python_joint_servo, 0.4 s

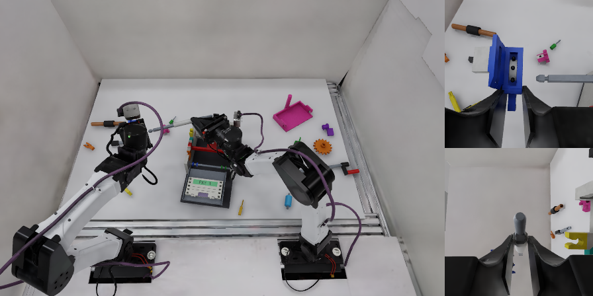R joints 41 112 57 54 7 86, 410 72 193, 83 56 -2, 3 -7 -100, 16. L joints -24 63 46 -9 -37 -15, 342 259 214, 90 26 -36, 27 -96 -2, 20. Camera -170 -14 946, 53 -1 -85, -1 -100 0
right.servo_j([0.709, 1.952, 0.997, 0.939, 0.129, 1.500])
right.gripper.move(0.016)
left.servo_j([-0.427, 1.106, 0.810, -0.161, -0.647, -0.263])
left.gripper.move(0.020)

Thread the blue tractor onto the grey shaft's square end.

right.servo_j([0.720, 1.984, 0.951, 1.154, 0.149, 1.524])
right.gripper.move(0.000)
left.gripper.move(0.000)
